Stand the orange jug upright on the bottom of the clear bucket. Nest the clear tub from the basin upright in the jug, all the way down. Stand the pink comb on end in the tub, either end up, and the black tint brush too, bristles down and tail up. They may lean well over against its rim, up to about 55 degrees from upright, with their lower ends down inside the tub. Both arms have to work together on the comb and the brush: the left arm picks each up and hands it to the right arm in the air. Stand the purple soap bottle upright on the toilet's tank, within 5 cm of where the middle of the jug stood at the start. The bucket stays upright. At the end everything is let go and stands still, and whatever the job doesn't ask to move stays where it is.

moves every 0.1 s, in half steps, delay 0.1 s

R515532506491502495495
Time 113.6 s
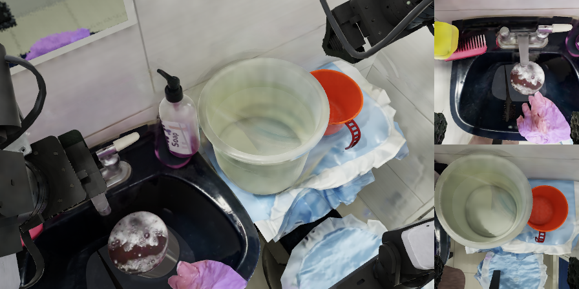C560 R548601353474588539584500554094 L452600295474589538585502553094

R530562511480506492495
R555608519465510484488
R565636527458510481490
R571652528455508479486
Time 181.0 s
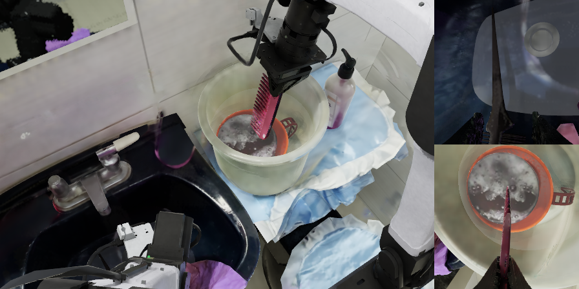C560 R527643359482598488585521548006 L462690288454587518584537540039

L496502487494500504500
L498500495
hold
hold
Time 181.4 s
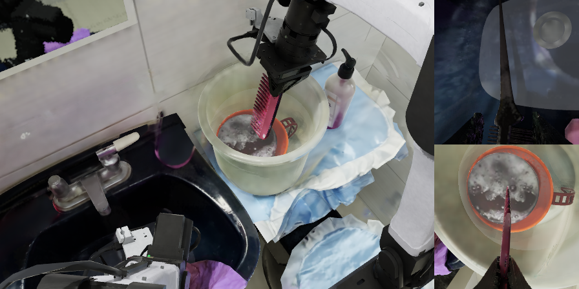C560 R527643359482598488585521548006 L461690286452586514583540540039

hold
hold
R502526501 L491522504497502505500
R503552499 L479544505495504511500
R508578502 L469556511495504509500
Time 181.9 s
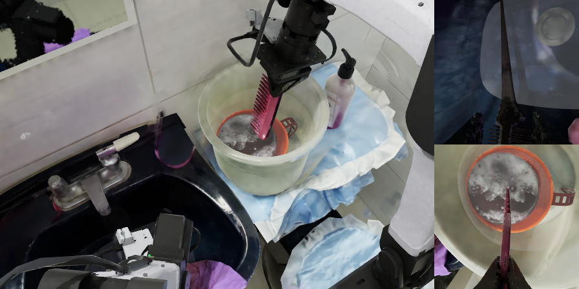C560 R527645359483598487585521548006 L460692284450586511582542538039

R509584509 L468552524504504506500
R508580520507500504495 L470540536512504504500
R508578524507500504495 L475534532510506503500
R508572524507498504495 L485518533512506502500
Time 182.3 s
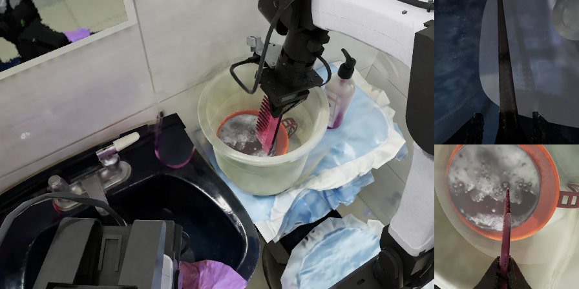C560 R528658357484598486585521548006 L455701284448585507580547537039

R508568524 L493506528511506501500
R508556520 L500500522509506500500
R506548519 L500498518506506501500
R506534514 L500500513506504501500
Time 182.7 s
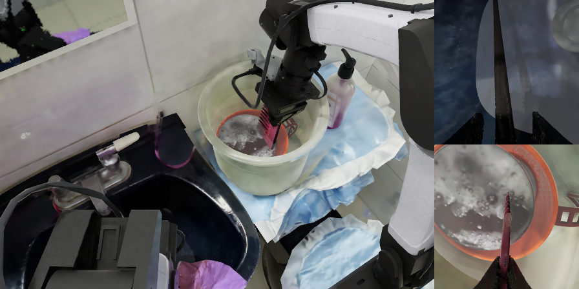C560 R529667358483598487585521548006 L454703285447585509581546537039

R507524513 L500500513506504501500
R507516508 L500500509
R509514505
R510514503
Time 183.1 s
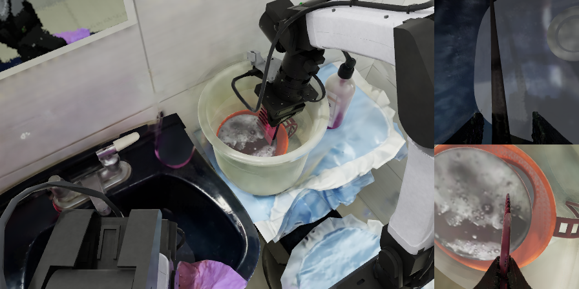C560 R529669360482598489585521549006 L454703288447584512581545537039

R511512501 L499502493
R508510502 L500502491
R504508500 L500502491
R503508499 L501500494
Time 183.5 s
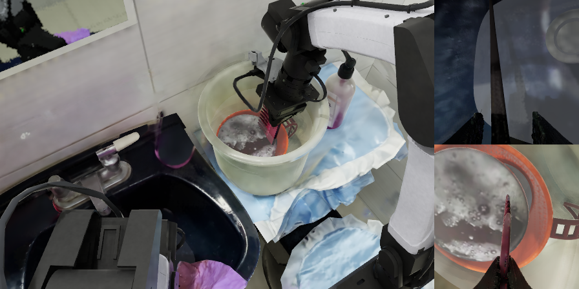C560 R529669360482598489585521549006 L454703288447584513581545537039

R503508499 L500500496
R503508499
R502506496
R502506496
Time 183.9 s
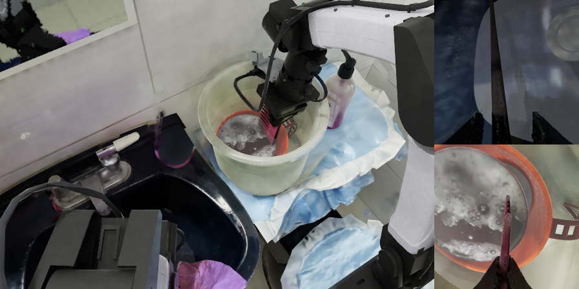C560 R530669360482598489584522549006 L454703287447584513581545536039

R502506496
R502506496
R502506496
R502506496
R502506496
R502506496496502498527 L500500500500500500461
R502506496496502498527 L500500500500500500461
R501502498498502499519 L500500500500500500484
R498486504 L505502498497502496488
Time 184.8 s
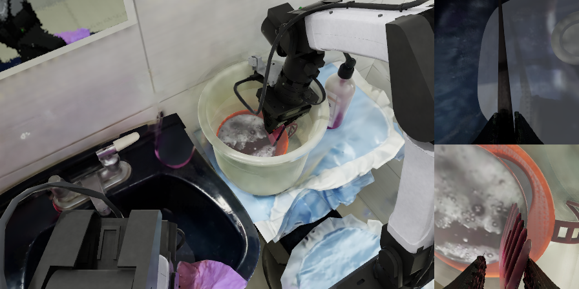C560 R530672359483598486585522549031 L453702288446583513580546538013

R496480507505500503500 L507502499497502496488
R496480507505500503500 L508502497497502496488
R502448510505500503500 L500478487496502495490
R507416513505500503500 L495454475496502495490
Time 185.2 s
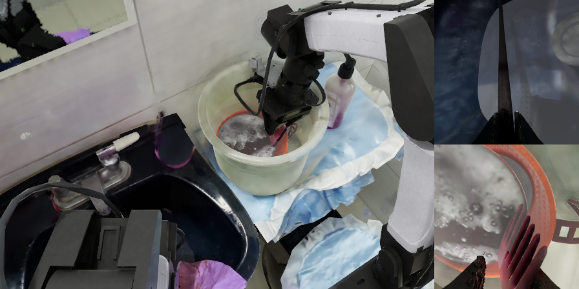C560 R530672359483597485585522548031 L453702288445583513580546539013

R506380510500506504500 L487418464499504497490
R506360501495510506500 L485396463504506497490
R492364471475526514500 L484376474512512502490
R477374443458540521500 L486368479515518506490
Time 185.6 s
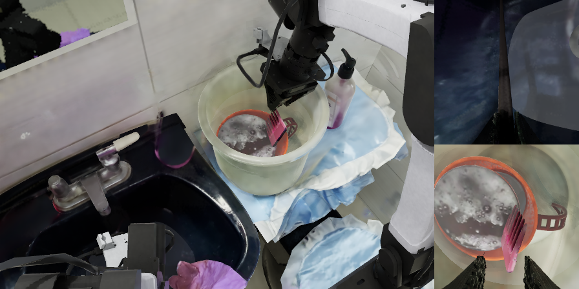C560 R530657365480598491586522546031 L450689284444581517579546541013

R457378422441556532505 L489364483518524509490
R439374412434566540505 L489362486519528512490
R430366412429572547505 L501376498519534512490
R426358412428576548500 L514390512517542511490
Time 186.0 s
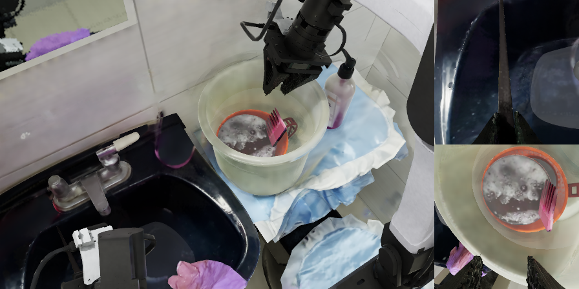C560 R525641359464591479590539518036 L446665284441572536580544542013

R429364423433570547500 L534406540520556510490
R436374433440562543500 L547408567526566511490
R448400448453548534500 L566412599533578510490
R458424458461534527500 L580414624540586509490
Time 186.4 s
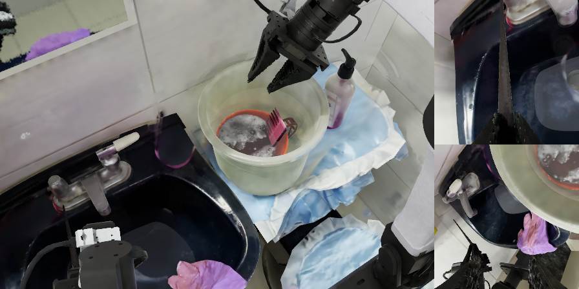C560 R517627352443578474582554481038 L448654285446567551584546529013

R472450467472520519500 L592412644546594510490
R479468476478512516500 L602410652551600510490
R486478479485506512500 L606408652554602510490
R488480480487502511500 L609400651558604510490
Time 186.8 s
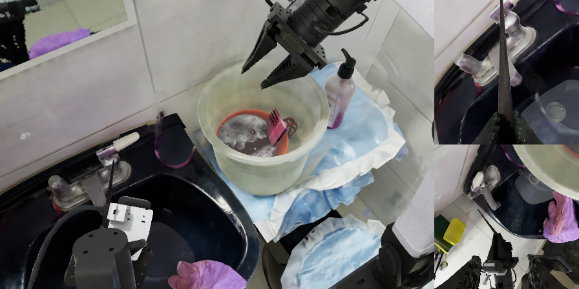C560 R514620349433570475574557463038 L459650302473559576588547495013

R489480483492502512500 L609384646563602508490
R489480483493500510500 L608364648570602509490
R490482484494500508500 L596358628569588506490
R494486490496500507500 L584368604564576506490
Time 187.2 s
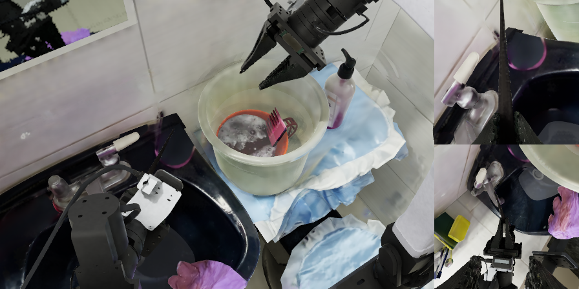C560 R513619348431568474572557460038 L471649320508550586580548464013

R496492491 L565386570554558505490
R497496492 L550404548543544504490
R500500496 L534416531537530503490
R500502496 L524426524530522502490
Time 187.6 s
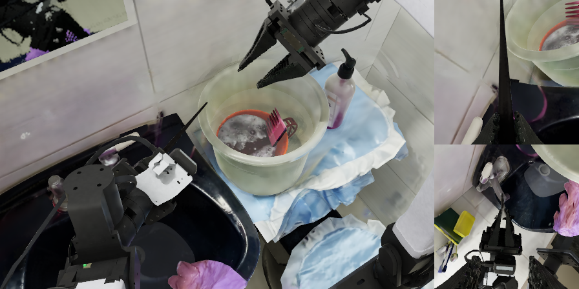C560 R512617348429565473570559460038 L478642329527539588571554454013

R502504496 L519434521527516500490
L515438519524514501490
L515438519522514500490
L513440518522512500490
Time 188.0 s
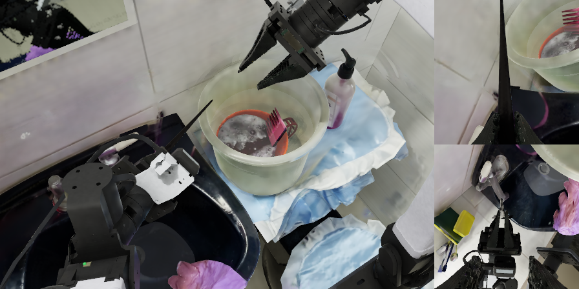C560 R513617347429565473570559459038 L480640330531536588568557453013

L511446517521510499490
L509466509514508498490
L504480505509504500490
L502492501
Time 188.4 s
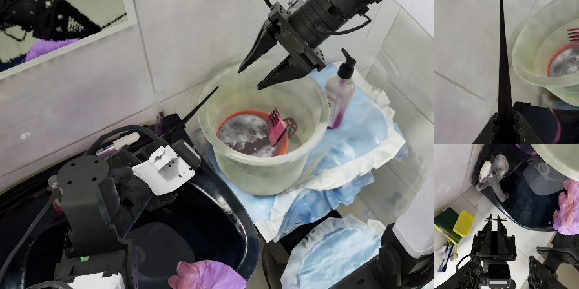C560 R513617347429565473570559459038 L481634332535529589566560455013

hold
hold
hold
hold
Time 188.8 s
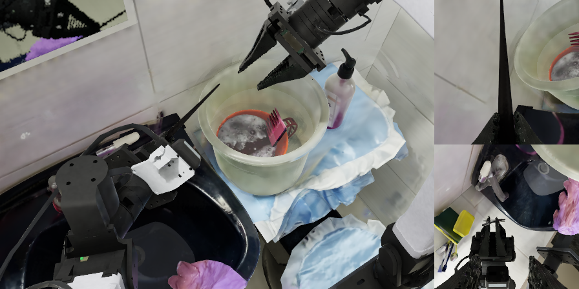C560 R513617347429565473570559459038 L481633332535526590566561456013

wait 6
R470504505495498504500
R442508508493498510500
R422524503493500510500
R410540508494502512500
R422548512495506509500
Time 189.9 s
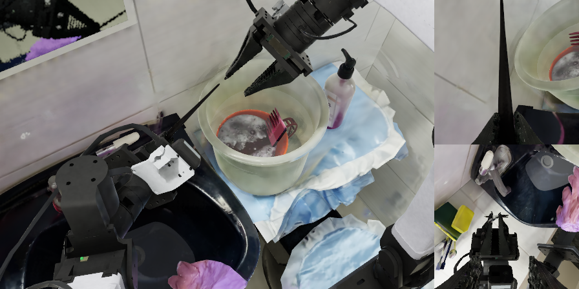C560 R506618344430564469571558460038 L481633332535526590566561456013

R431542516500506509500
R450526526502508510500
R465512529503506511500
R476504528503506508500
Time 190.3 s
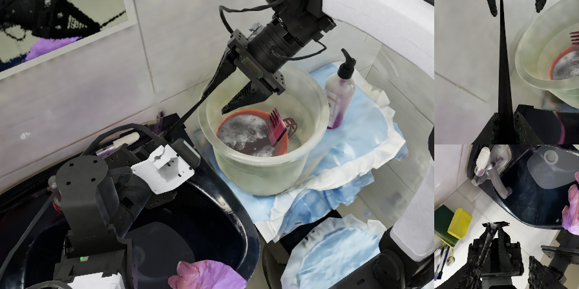C560 R499624341430563467571557458038 L481633332535526590566561456013

R481502524503504508500
R483504520501504507500
R484504519501502507500
R487504516501502507500
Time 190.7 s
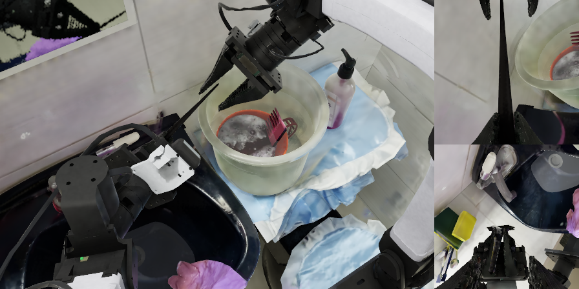C560 R498624343428562469569559457038 L481633332535526590566561456013

R491506513
R495508509
R497506505
R501504503
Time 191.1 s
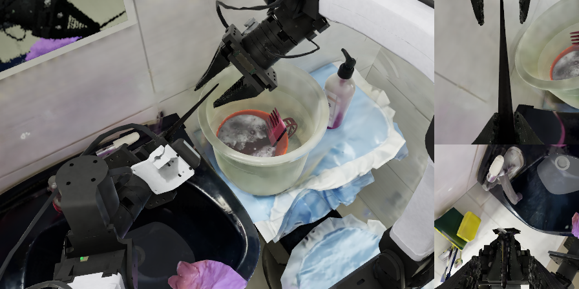C560 R496624344426560470567561457038 L481633332535526590566561456013

hold
hold
hold
R501500498499500497462
R501500498499500497462
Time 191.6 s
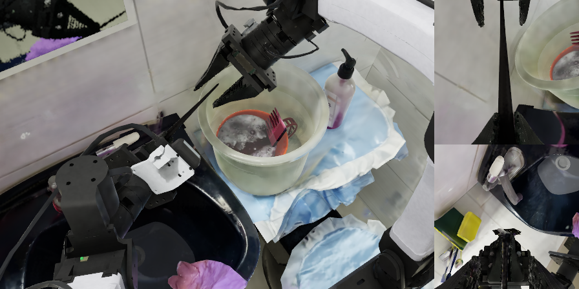C560 R496625345426560470567561457027 L481633332535526590566561456013

R501500498499500497485
hold
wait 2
L501502498498502499532
L501502498498502499532
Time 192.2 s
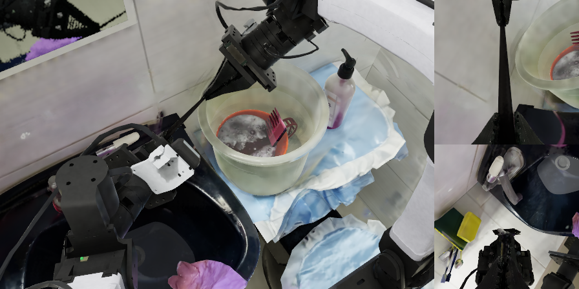C560 R496625345426560470567561457004 L481633332535527590566561457017

L503502499498502499524
hold
R501496503
R502496501
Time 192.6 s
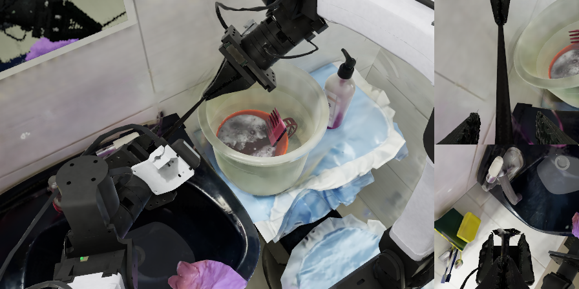C560 R496625345426560469567560457004 L481634332535528590566561456044

L491488470
L477478439
R515484510517492498497 L464468407
R527466521532486494497 L464458396
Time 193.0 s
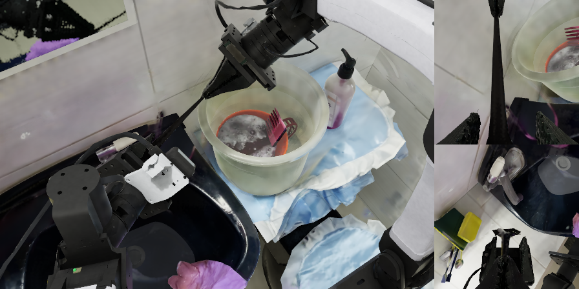C560 R496624345426560470567561458004 L478632327534528590567560456044

R549436536561470491497 L476472411
R568422546582460486497 L489494429495508497500
R577430538592450478497 L501512458491508495500
R579448521596444471497 L508518475491506495500
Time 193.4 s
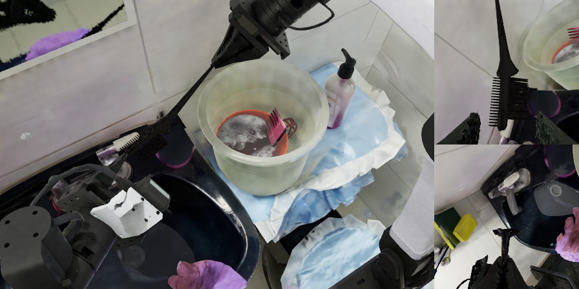C560 R501611352430569483571569486004 L472625314533524591566563460044

R572474496594440461497 L509512487495506497500
R566478485596436457497 L506504492
R562468476602434458497 L503500495
R557460473607432458497 L500498496
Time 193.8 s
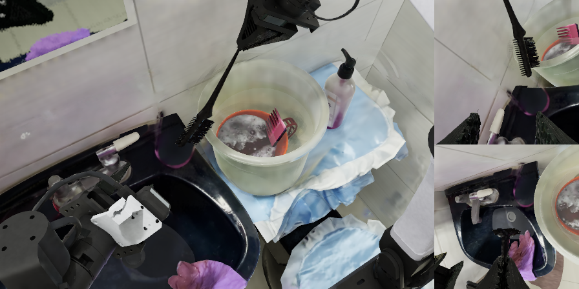C560 R509608355443582497579555526004 L473627313535527590566561456044

R555470477604434459497 L500498496
R547476493602436460497
R523496512588428464497
R502508523573422468497
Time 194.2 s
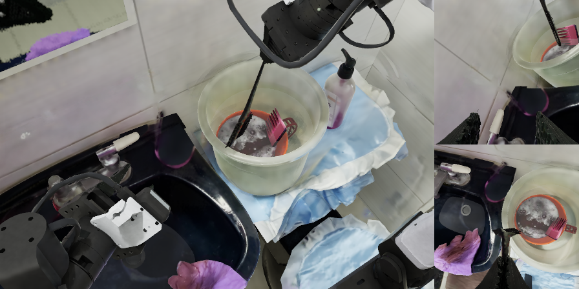C560 R518603345458588520566515573004 L473627312536526590566561456044

R477532531550412469497
R460550529529404470497
R448566527516398468497
R442572522508396468497
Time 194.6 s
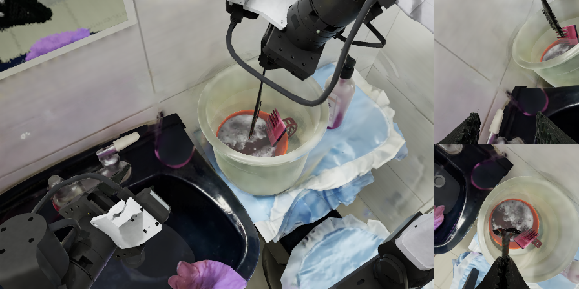C560 R517610347465592520532492594004 L473627312536526589566561456044

R444562505501394471497
R447556493496396473497
R459548488494408477497
R471544483492422480497
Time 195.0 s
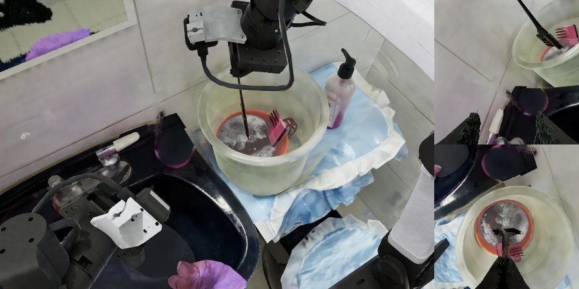C560 R508621352476597505484491598004 L473627312536526589566561456044

R486528479493444487497
R494516481495460493497
R498506483496474495497
R497502487496482498497
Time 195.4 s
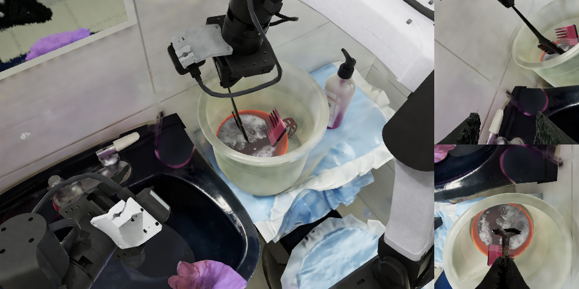C560 R505626352483598497460496592004 L473627312536526589566561456044

R497504487496488498497
R497504487496490498497
R497504487496492498497
R497504487496492498497
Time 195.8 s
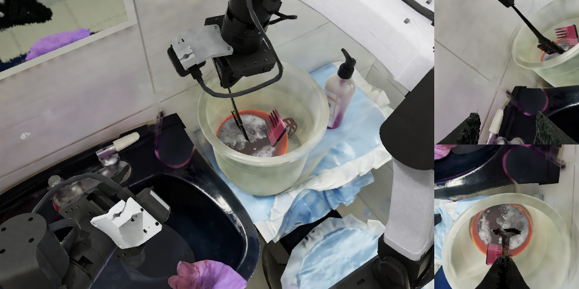C560 R505626351484599496457496590004 L473627312536526589566561456044

R498504490497494501497
R498502495
R500502496
R500502496
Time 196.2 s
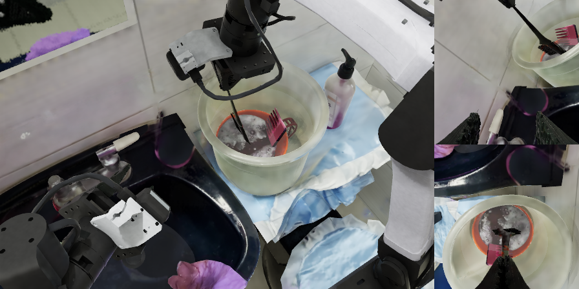C560 R505626351484599495454497589004 L473627312536526589566561456044

hold
hold
hold
hold
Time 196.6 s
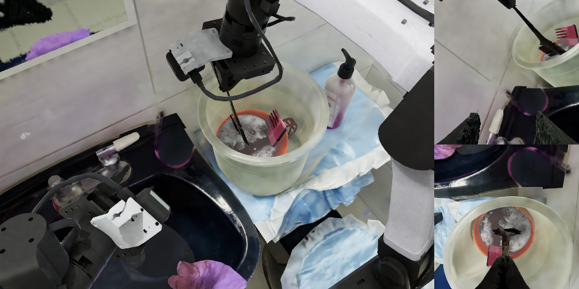C560 R505627350484599494454498589004 L473627312536526589566561456044

hold
R499496502
R498496504
R498496504
R497520505
R495546506503500499497
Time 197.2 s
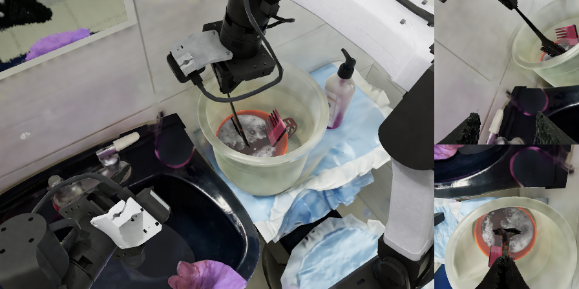C560 R505628350484599493454499589004 L473627312536526589566561456044

R490568506
R480572508509500505497
R475564510512500506497
R471554512513500509497
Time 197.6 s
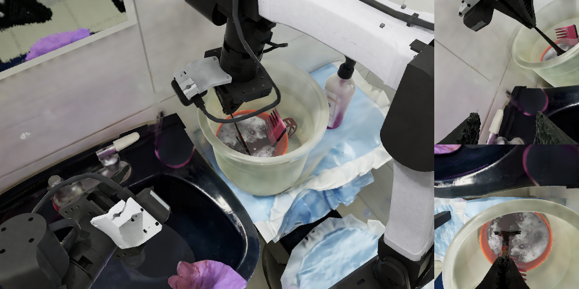C560 R506641348489599489453505588004 L473627312536526589566561456044

R474540516513502509497
R478536516513504509497
R479528514512504508497
R480524512512504508497
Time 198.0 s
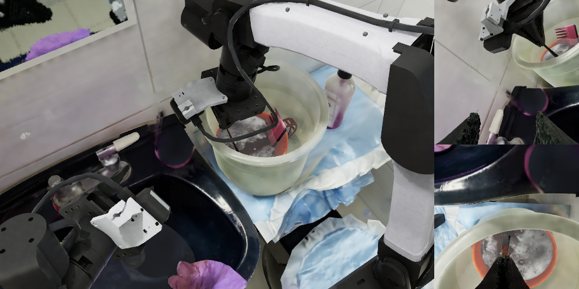C560 R505650347488599490452504588004 L473627312536526589566561456044

R482510513511504505497
R485510512509504505497
R484510514507504504497
R484510514507504504497
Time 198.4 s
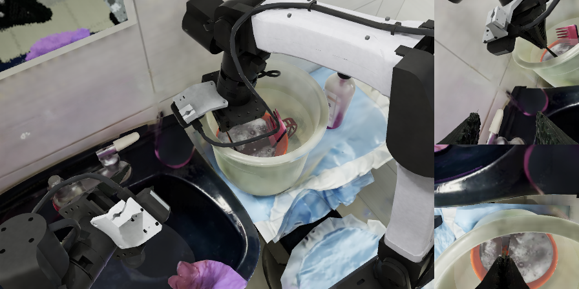C560 R505651347487599491453502588004 L473627312536526589566561456044

R484510514507504504497
R484510514507502504497
R486510513507502504497
R489508512505502503497
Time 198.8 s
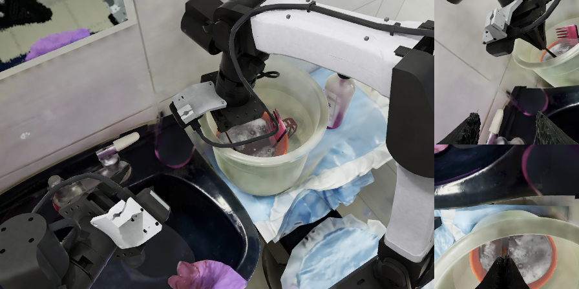C560 R504651347487599492454501589004 L473627312536526589566561456044

R494506512
R495506513
R495506513
R496506512
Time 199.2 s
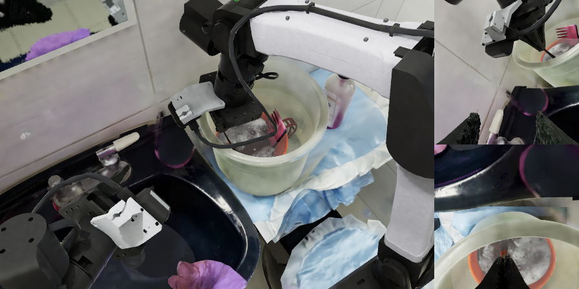C560 R504652347486599492454500589004 L473627312536526589566561456044

R496506512
R496506512
R497506510
R497506510
R497506510
R498506508
R498504508
R498506508
R498506508
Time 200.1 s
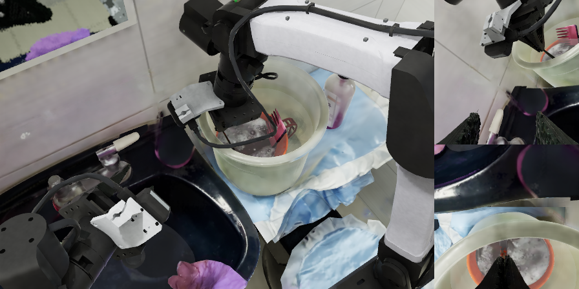C560 R503652347485599493455500589004 L473627312536526589566561456044

R498504508
R498504508
R498506508
R498504508
R498504508
R498504508
R499504506503498499537
R499504506503498499537
R506502496499498497524
R519494485495500493500
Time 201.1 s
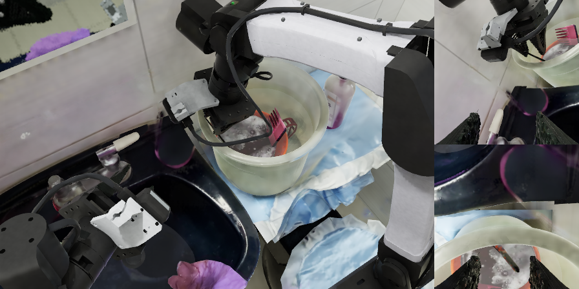C560 R500653351482598497454494589039 L473627312536526589566561456044

R521492481493500492500
R518492482495500493500
R523466482494500495500
R525440486494500495500
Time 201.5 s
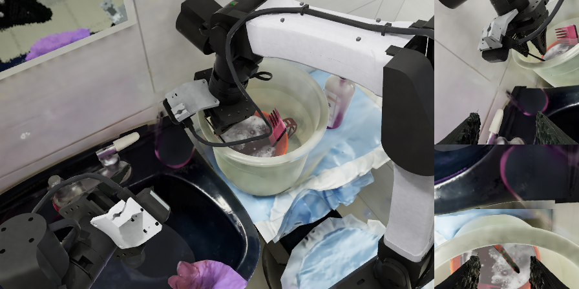C560 R501654350483599497454495589040 L473627312536526589566561456044

R530406491500500500500
R530378495506500505500
R546382490515500510500
R556392484522500514500
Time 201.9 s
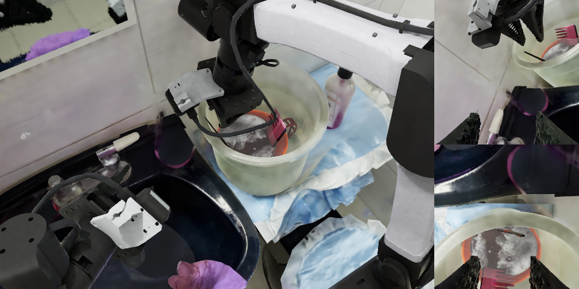C560 R503644350484599497453495588040 L473627312536526589566561456044

R553418480522500514500
R545446483518500509500
R526474493511500505500
R512488499505500503500
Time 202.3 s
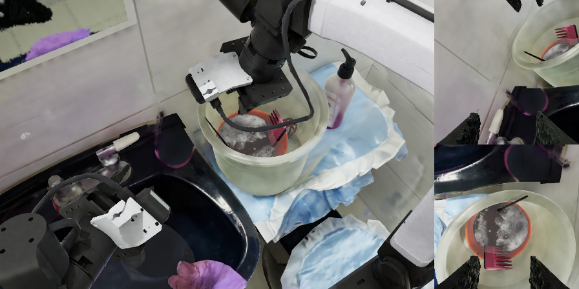C560 R510631347477597507454483587040 L473627312536526589566561456044

R505492503
R504488502
R503488504
R503488504
R504488502
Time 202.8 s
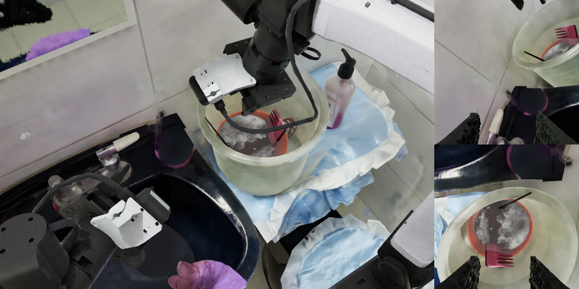C560 R511632347478597507453483587040 L473627312536526589566561456044

R502490501
R501492498
hold
hold
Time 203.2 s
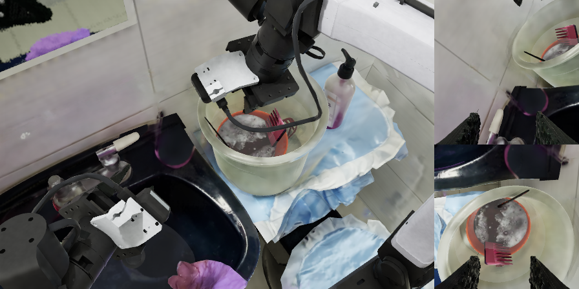C560 R512630347476597509454481587040 L473627312536526589566561456044

hold
hold
hold
hold
